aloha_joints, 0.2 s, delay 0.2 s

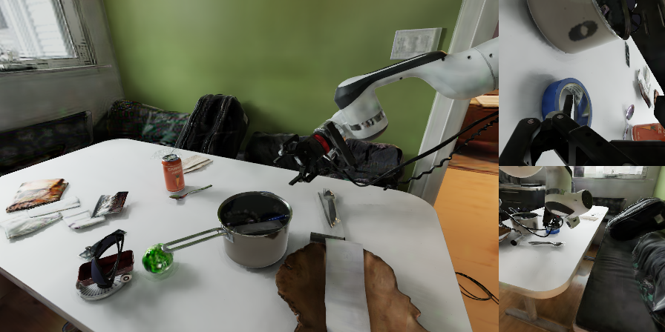R joints -54 76 59 -90 11 133 5, 699 91 111, 13 89 -43, 50 31 81, 80. Camera 254 573 445, 71 -56 -43, -63 -77 -2
[-0.934, 1.320, 1.024, -1.572, 0.186, 2.328, 0.085, 0.91]

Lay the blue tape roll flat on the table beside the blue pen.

[-0.973, 1.220, 1.023, -1.636, 0.212, 2.286, 0.116, 1.00]
